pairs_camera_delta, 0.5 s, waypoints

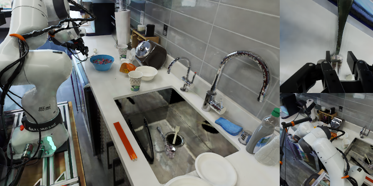R -426 -303 1410, 18 56 81, -83 -35 43, 34. Camera 798, 6 -82 -57

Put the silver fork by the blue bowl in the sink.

position x=+3 y=+23 z=+33 rotation rx=+0.1 ry=+0.5 rz=+0.3 grip=+1
